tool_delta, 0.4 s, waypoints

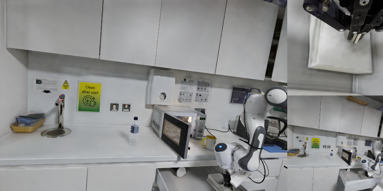R 664 647 850, 46 87 14, 82 -48 30, 0. Camera 509, 1 11 99, 99 -11 0

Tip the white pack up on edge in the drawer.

R489508481503495501500
